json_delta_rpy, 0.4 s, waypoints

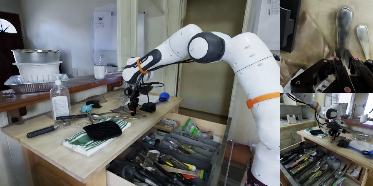R 700 -88 15, 0 -1 -100, -37 93 -1, 16. Camera 26 629 430, 63 -73 -28, -75 -66 1

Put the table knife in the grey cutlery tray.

{"arm": {"position": {"x": -1.1, "y": 0.8, "z": 57.6}, "rotation": {"roll": 0.3, "pitch": 0.1, "yaw": -0.2}, "grip": 0.00}}
